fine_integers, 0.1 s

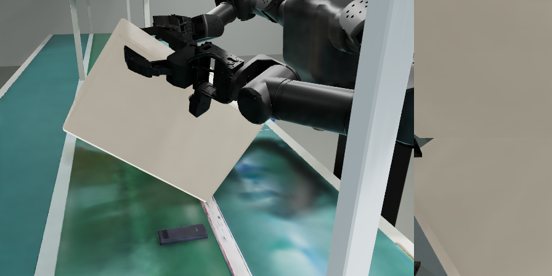R 488 -162 433, 72 67 19, -69 66 29, 108. L 495 78 428, 59 -75 30, 81 55 -21, 108. Camera 562 998 566, -22 -90 -38, -97 24 0
48761,-16234,43270,-3198,14038,8663,10780,49530,7822,42835,4418,12522,-9686,10780

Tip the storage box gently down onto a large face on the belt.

50635,-14692,42630,-3231,14473,9363,10780,51100,6053,42086,4544,13052,-10268,10780
